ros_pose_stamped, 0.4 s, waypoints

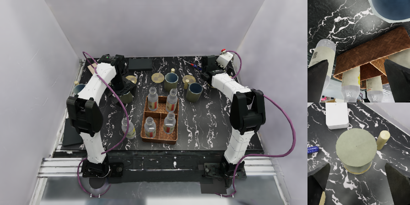R 520 -326 145, 62 -67 -40, -73 -68 1, 90. L 332 199 144, -2 0 -100, 76 -65 -2, 90. Camera -98 44 853, 50 1 -86, 1 -100 -1
right_pose: {position: {x: 0.5205, y: -0.3264, z: 0.1447}, orientation: {x: 0.768, y: -0.329, z: 0.502, w: 0.223}}
right_gripper: {position: 0.0900}
left_pose: {position: {x: 0.3324, y: 0.1993, z: 0.1439}, orientation: {x: -0.907, y: -0.420, z: 0.010, w: 0.006}}
left_gripper: {position: 0.0903}

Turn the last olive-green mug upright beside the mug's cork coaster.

right_pose: {position: {x: 0.5542, y: -0.3569, z: 0.0850}, orientation: {x: 0.768, y: -0.330, z: 0.503, w: 0.221}}
right_gripper: {position: 0.0908}
left_gripper: {position: 0.0908}
